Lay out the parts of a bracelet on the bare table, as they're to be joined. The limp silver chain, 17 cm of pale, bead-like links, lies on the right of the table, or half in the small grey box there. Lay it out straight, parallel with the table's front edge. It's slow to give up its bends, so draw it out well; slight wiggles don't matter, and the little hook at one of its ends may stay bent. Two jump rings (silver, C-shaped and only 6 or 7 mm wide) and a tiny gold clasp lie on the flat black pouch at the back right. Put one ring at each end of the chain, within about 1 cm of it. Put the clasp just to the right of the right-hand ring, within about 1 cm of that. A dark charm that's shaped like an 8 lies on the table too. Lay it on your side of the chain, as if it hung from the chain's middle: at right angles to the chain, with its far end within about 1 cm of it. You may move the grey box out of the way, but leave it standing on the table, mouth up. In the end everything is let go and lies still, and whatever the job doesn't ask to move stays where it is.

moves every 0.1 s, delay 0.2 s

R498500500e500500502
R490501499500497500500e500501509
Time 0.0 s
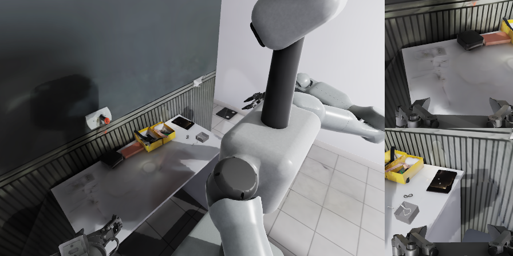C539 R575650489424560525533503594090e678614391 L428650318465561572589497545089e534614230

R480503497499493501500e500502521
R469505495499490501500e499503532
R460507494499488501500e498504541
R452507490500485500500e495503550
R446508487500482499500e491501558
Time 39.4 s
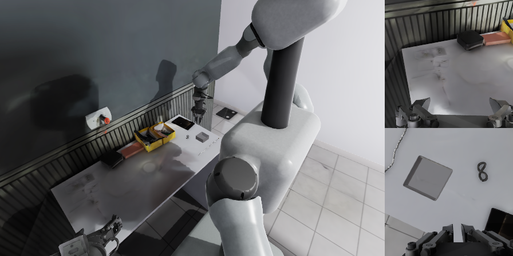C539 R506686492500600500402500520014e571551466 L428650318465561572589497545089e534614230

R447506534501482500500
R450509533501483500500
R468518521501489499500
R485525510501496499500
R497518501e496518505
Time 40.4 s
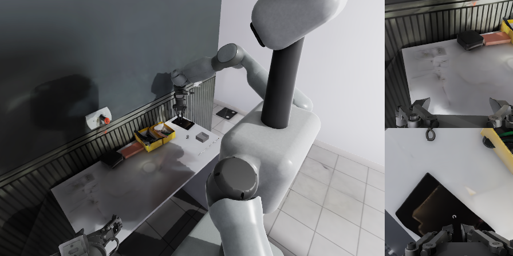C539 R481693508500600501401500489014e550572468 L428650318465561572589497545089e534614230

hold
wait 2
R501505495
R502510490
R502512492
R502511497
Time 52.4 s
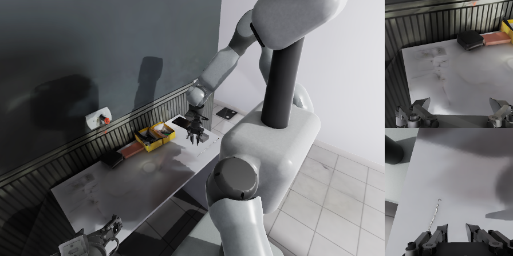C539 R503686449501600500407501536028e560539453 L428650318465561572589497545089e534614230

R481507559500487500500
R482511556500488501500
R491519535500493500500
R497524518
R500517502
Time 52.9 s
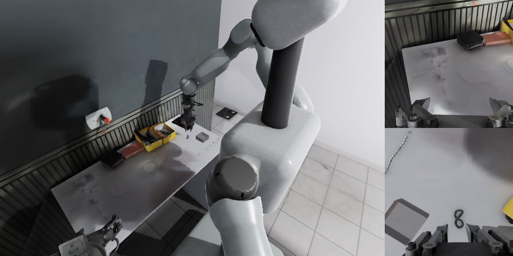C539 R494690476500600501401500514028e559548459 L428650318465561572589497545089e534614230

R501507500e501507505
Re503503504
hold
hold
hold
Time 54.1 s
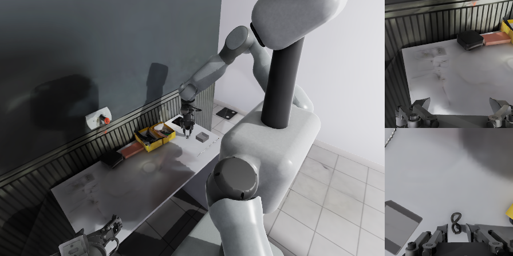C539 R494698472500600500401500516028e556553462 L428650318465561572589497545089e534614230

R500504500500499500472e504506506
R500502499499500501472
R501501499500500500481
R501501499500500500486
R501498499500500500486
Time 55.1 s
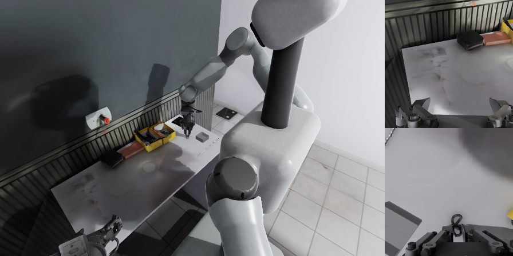C539 R494698472500600500401500515015e557554463 L428650318465561572589497545089e534614230

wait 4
R501485499500498500490
R503470498500497500490
R516469488500481500490
R531477477500465501490
R544489468500458500490
R547495466500457500490
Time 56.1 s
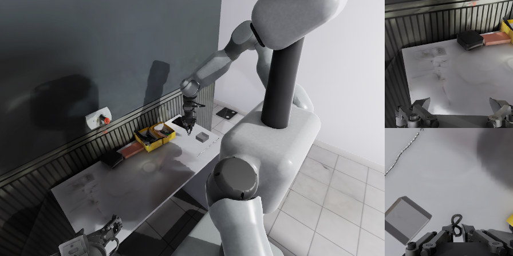C539 R500689467500600501401500488015e564547461 L428650318465561572589497545089e534614230

R547503466499458499490
R545509467499459499490
R529519478499475500490
R514526488499491500490e498517513
R505519497
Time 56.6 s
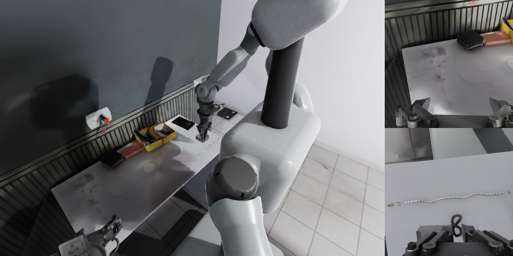C539 R520691453499600501431500428015e575541461 L428650318465561572589497545089e534614230

R503509495
R499501498
hold
hold
hold
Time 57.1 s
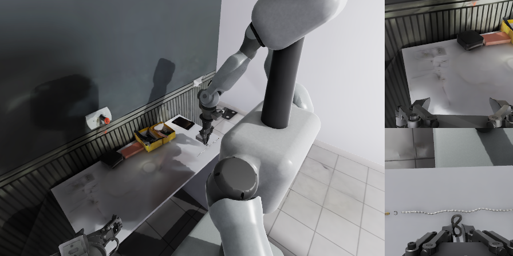C539 R521696453499600501432500427015e575545463 L428650318465561572589497545089e534614230

R510502490
R520503481
R523503480
R518503485
R509504493
R504505497
R501505501
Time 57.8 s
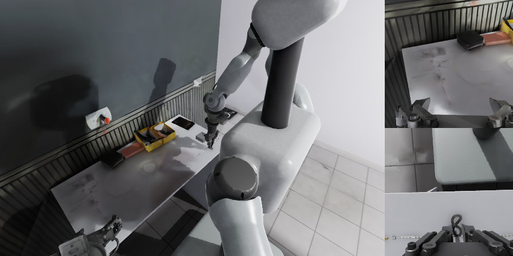C539 R528697445500600500432500426015e577544464 L428650318465561572589497545089e534614230

R501506500
R500503501500500500514
R500501501500500500511
R500500501500500500508
R500500501
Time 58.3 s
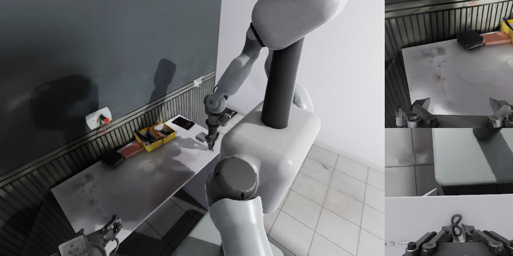C539 R529699445500600500432500426024e576545464 L428650318465561572589497545089e534614230

hold
hold
R499486502
R498473502
R485466514501500501540
R474467524501500501540
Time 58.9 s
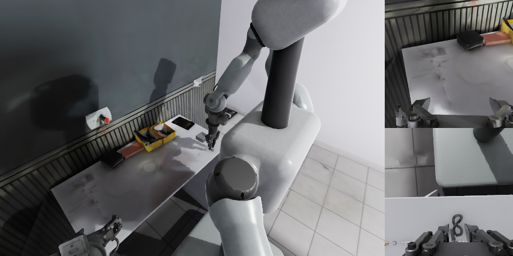C539 R529694445501600500432500426025e578543463 L428650318465561572589497545089e534614230

R470475527501501501540
R475484522501501501535
R487494512501500501523
R495498504501500500512
hold
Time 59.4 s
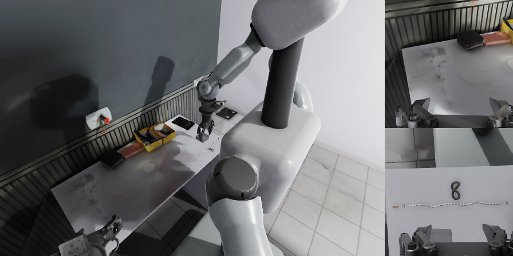C539 R519684455500600501432500427087e580539459 L428650318465561572589497545089e534614230

hold
hold
hold
hold
hold
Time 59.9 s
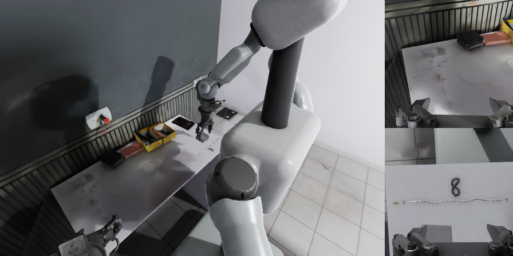C539 R519684454500600501432501427089e579539459 L428650318465561572589497545089e534614230

hold
hold
hold
hold
hold
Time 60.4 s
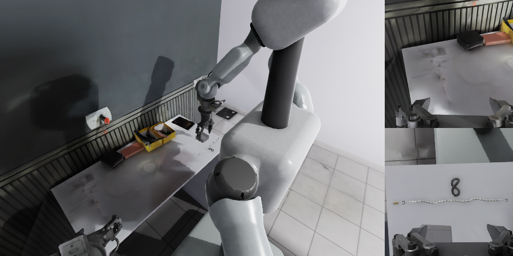C539 R519684454500600501432501427089e579539459 L428650318465561572589497545089e534614230

hold
hold
hold
hold
hold
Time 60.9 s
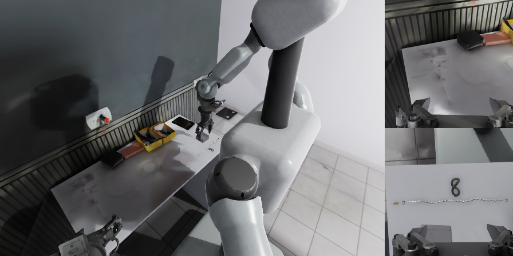C539 R519684454500600501432501427089e579539459 L428650318465561572589497545089e534614230

done
